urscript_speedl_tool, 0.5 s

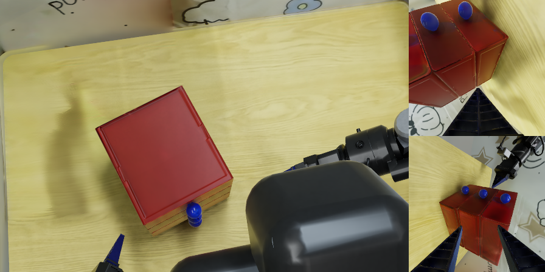R 133 1082 203, -84 47 -26, -42 -88 -22, 59. L -168 1162 102, 33 40 86, -40 88 -25, 0. Camera 1266, 0 96 27, 100 0 0

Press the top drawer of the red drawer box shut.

speedl(in_tool([-0.001, 0.001, 0.000, 0.00, 0.00, 0.00]), a=5) # right
rq_move(107) # right
speedl(in_tool([-0.008, -0.026, -0.054, 0.01, 0.00, 0.00]), a=5) # left
rq_move(107) # left
